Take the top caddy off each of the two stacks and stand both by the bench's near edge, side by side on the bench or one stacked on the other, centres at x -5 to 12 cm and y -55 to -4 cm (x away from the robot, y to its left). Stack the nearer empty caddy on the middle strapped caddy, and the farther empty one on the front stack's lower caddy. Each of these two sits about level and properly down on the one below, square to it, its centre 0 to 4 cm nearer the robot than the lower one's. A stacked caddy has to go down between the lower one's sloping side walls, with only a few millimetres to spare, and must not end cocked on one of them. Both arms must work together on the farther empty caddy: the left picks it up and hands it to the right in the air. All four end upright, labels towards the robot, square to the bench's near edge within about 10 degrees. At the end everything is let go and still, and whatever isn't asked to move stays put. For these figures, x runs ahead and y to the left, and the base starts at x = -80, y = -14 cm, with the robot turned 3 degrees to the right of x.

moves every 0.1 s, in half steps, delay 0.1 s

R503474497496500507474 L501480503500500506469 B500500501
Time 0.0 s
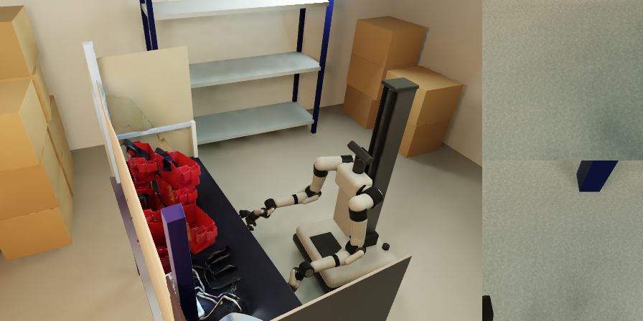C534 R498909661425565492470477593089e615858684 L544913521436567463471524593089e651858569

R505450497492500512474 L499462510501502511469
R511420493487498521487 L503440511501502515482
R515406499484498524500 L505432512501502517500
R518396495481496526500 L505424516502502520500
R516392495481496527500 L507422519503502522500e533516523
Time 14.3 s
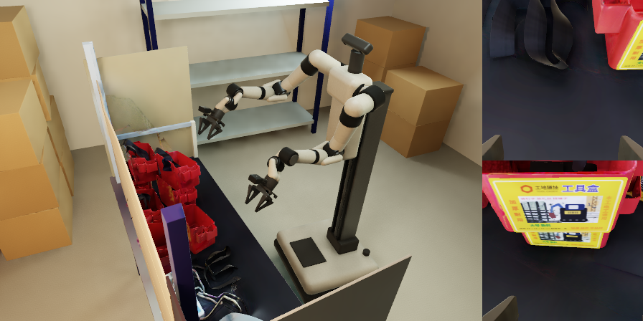C534 R457713609448565445428501570063e552685680 L510740516439564452438500579058e604719587

B518501501
B519502500
B519502500
B519502501
B519501500
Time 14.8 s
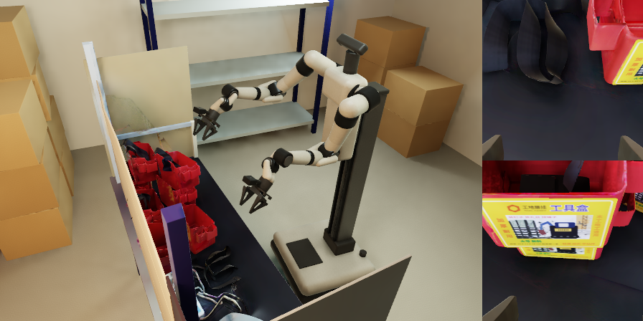C534 R451713607448565445428501570063e546685678 L505740514439564452438500579058e598719585

B519501500
B519501501
B519501500
B518501500
B518501501
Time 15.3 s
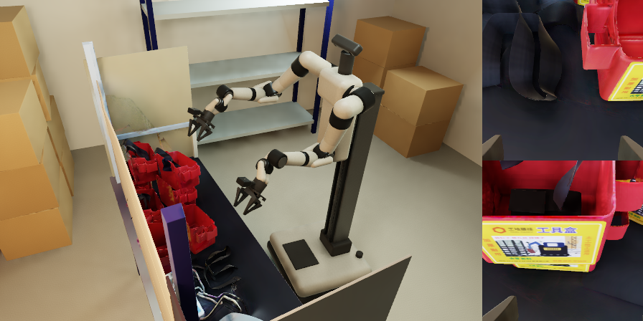C534 R445713605448565445428501570063e540685676 L499740511439564452438500579058e592719583

B518501500
B519501500
B519502500
B519502500
B519502501
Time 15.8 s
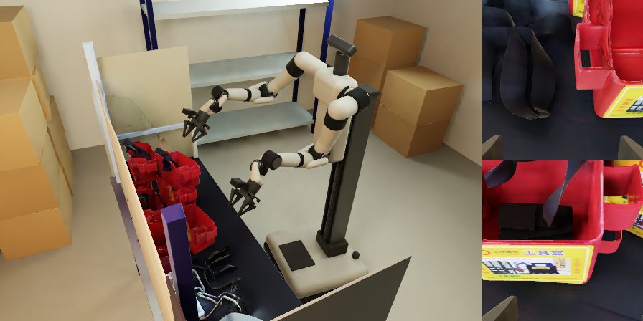C534 R440713603448565445428501570063e534685674 L493740509439564452438500579058e587719581

B519501501
B519501500
B519501500
B518501500
B518501500
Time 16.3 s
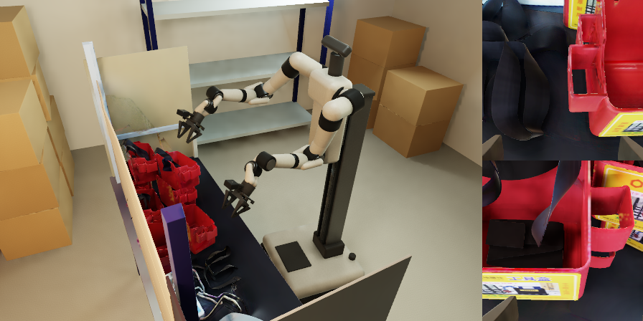C534 R434713601448565445428501570063e529685672 L488740507439564452438500579058e581719578

B518501500
B519501500
B519502501
B519502501
B519502500
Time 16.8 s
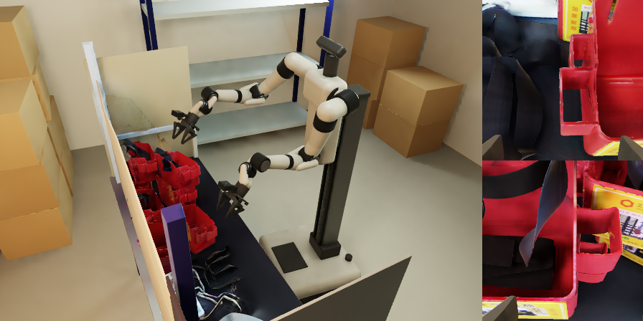C534 R428713599448565445428501570063e523685670 L482740505439564452438500579058e575719577

B519501500
B519501500
B519501500
B518501501
B513501501
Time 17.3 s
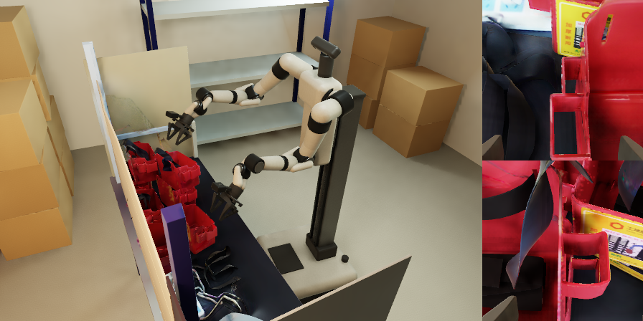C534 R422713597448565445428501570063e517685668 L476740503439564452438500578058e570719574

B509501500
hold
hold
hold
hold
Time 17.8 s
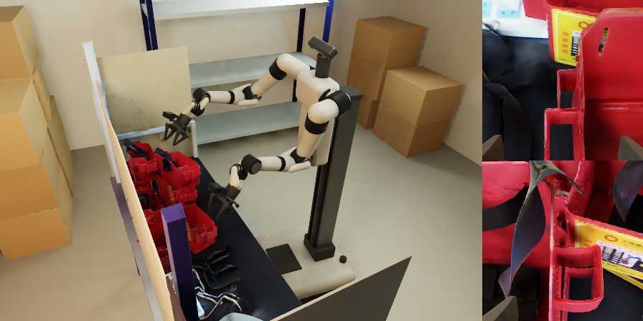C534 R420713596448565445428501570063e514685666 L474740502439564452438500578058e567718573

hold
R494512492 L491514495
R488526486 L484530491
R487536477 L482540486500498500500
R485534474 L480538485
R483530474 L479534487
R485528476500500500500 L479532487500498500500
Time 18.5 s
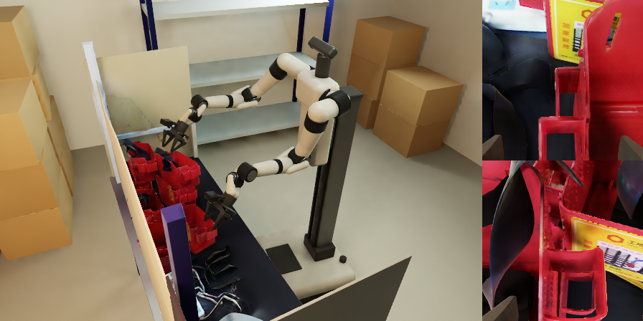C534 R416722593448566446429501570063e513686662 L470749500440564452438501578058e564717573

R490522480 L485526489e477486505
R493514483 L490518493e483488507
R495516488 L491512495
R499520491 L491514495
R504518495500498500460 L496506494499498502460
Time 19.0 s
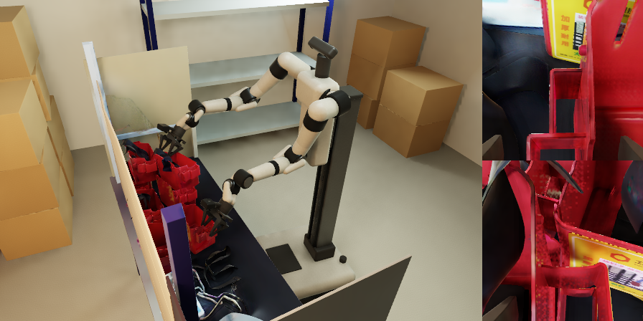C534 R413725590447565446429501570063e512685657 L467756498441565452437501578058e560715573

R507518498501498498460 L499500497499498502460
R505516504503500499460 L503500499500500500460
R503512503501500498461 L503500497500500500470
R503512503501500498461 L503500499500498500470
R503512503501500498461 L503500499500498500470
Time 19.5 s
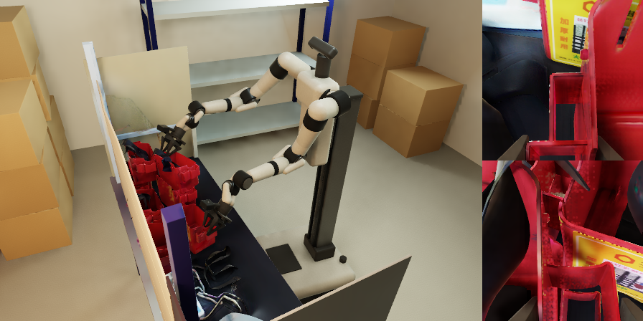C534 R413726589447565445428501570040e512686656 L466756497441564451437501578031e560715572

R516512509501516498490 L503480499
R529512516501532498490 L504460499
R536506514501534498490 L503438497
R533498509499528496490 L498430499
R524470504497514495490 L496428499
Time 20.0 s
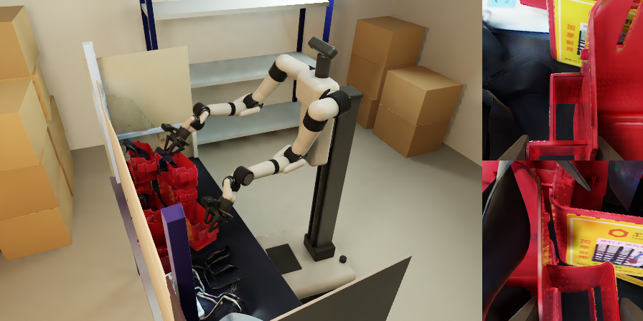C534 R417726592437565457443499582040e516693656 L468750497442565451436501577031e560715573

R515442500497502497490e504508489 L496428501
R532444504497500503490e522528497 L489432501
R554456503495502509490 L487438500497504503490
R568490503 L489446501
R572512511498504499490 L489448503
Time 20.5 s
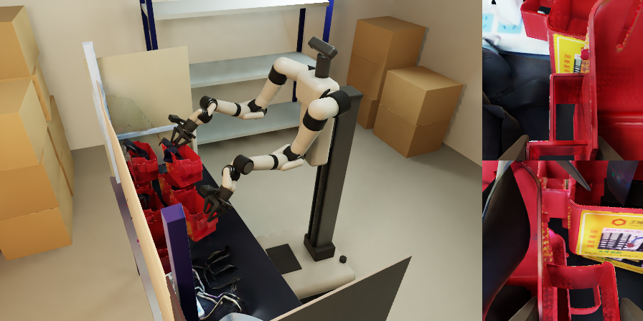C534 R426717593435564459446500584040e523701655 L468738498442565452436501577031e558714572

R568504516499508504490e566562485 L489448503499502504490
R569496514496506505490e573560477 L486446504
R551500506496504501490 L489456501
R551510498496504501490 L489458503497504503490
R555514499498506506490 L489454503
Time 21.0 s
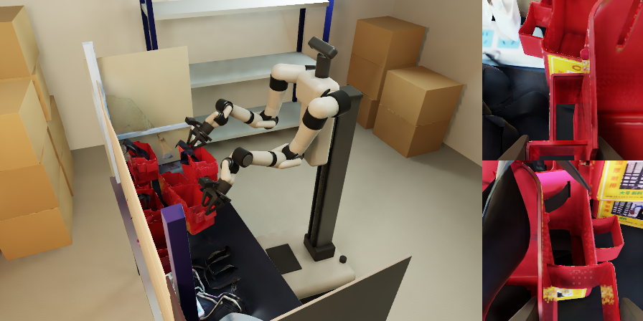C534 R442720596433564462450500587040e537714653 L466730499441565452437500578031e556712570

R570518493496504505490 L486446504
R545516498e557526480 L487454502
R528522492e548522474 L489456503497502503490
R529532474497502503490 L493458502497504501490
R538546462496502501490 L489446503
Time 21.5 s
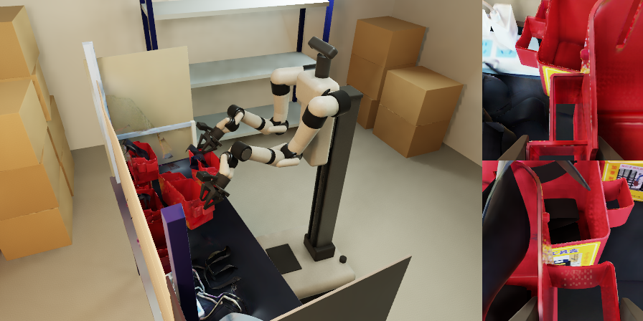C534 R454727594431563464453498588040e550721651 L465723500441565453439500579031e554711569

R525536481 L489454501
R520532483 L486456506499502504490
R521530475498504506490e547510471 L484460510499504502490
R526540473e554510463 L482456509
R526536479 L484462510497504501490
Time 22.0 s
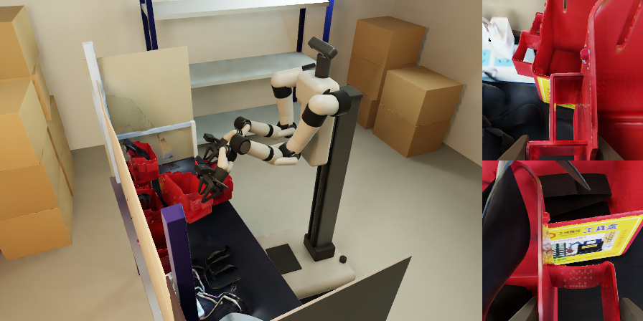C534 R461739588430562466454497589040e560724648 L463716501439565454440500580031e552708567

R516520482 L481472513497506501490
R507508485496502505490 L477478518499508502490
R509512486e530502472 L475480517499508502490
R509510490e529500467 L481478513499506502490
R506498489 L483480513499506502490
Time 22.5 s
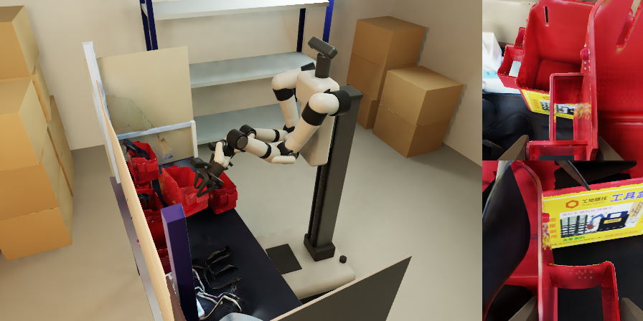C534 R466747585430563466455497589040e567725644 L459712503437565456443501582031e550706566

R499488491 L483484513499506502490
R493484496 L482486515499506502490
R493486496 L482484515499506502490
R495486496 L482484515499506502490
R496488499 L484484512499506502490
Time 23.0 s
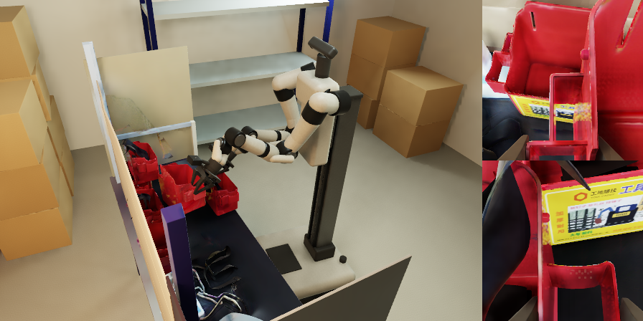C534 R466748584430563466455499589040e569725642 L456711506436565458446501584031e549705565

R496490499 L489486509e491492508
R496492499 L492488504e493494508
R498494499 L496490505
R498494499 L496492507
R500496500 L496492505
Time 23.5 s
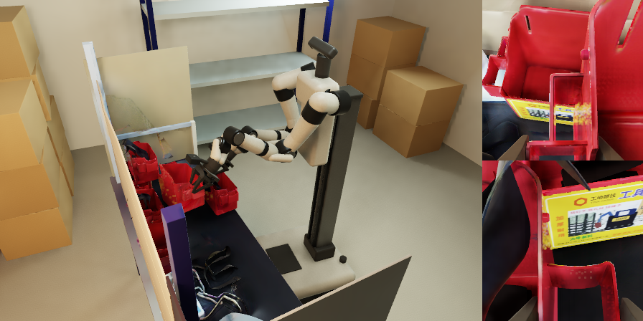C534 R466747584430562465455499589039e569725641 L455710507436565459448501585031e548705566

L497492503
L497492501
L497494501
L500494500
L500494500
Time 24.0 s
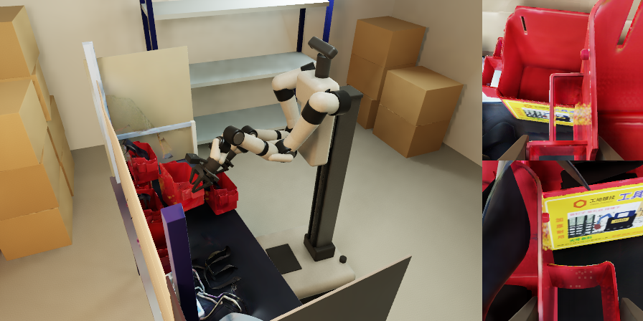C534 R466746584430562465455499589039e569725641 L455710507435565460448501585031e548704566

L500496500
L501496498
hold
R499516497
R497532497501500498490
R500544500
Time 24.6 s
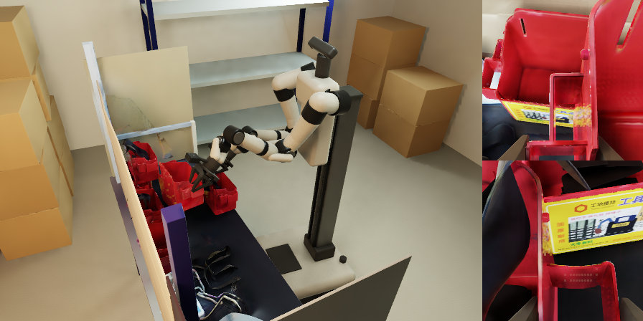C534 R465747583429561464454499589039e569725641 L455709507435564460448501585031e548704566

R501540504
R501532504
R501530504
R501520504501502498525
R503512503501502496525
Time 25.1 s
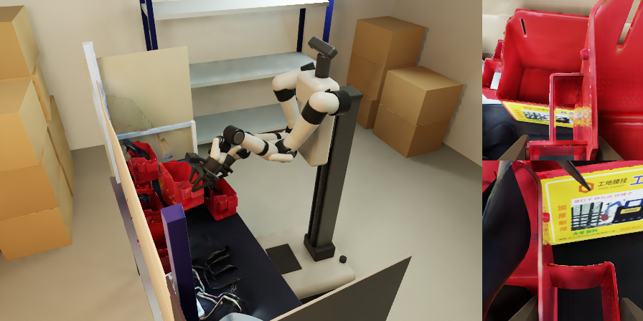C534 R465754583429561464454499589040e570725641 L455709507435564460448501585031e548704566

R503510505501502496522
R504512506501500496505
R504512506
R504514506
R505510504
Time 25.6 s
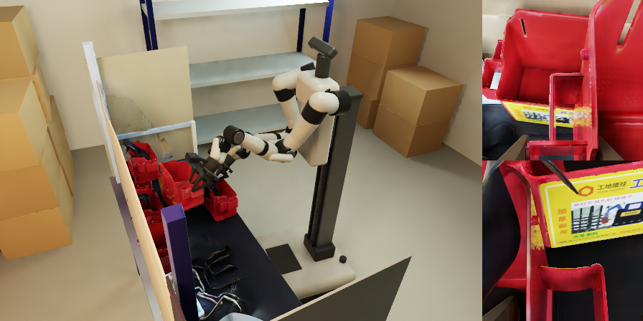C534 R465754583429561464454499589063e570725641 L455709507435564460448501585031e548704566

R503482503500500500500
R503456503499500502500
R484420516498500508500
R469406524497500510500
R447400540496500511500e460494502
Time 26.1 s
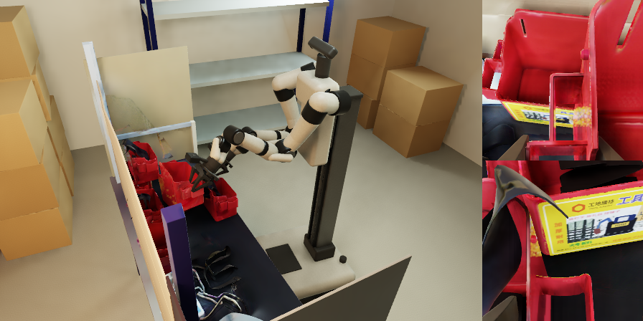C534 R464745585428560464455500589063e568725641 L455709507435564460448501585031e548704566

R435404546497500510500e448492504
R419416548498500506500
R408420538498496506500
R414440525
R428460515503496499500
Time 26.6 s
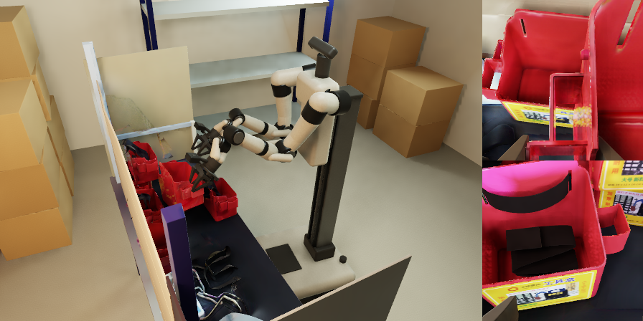C534 R445725596425555462454500589063e553722643 L455709507435564460448501585031e548704566

R434472510503496497500
R451474509
R451470507500496500500
R442476511
R426470520503498499500
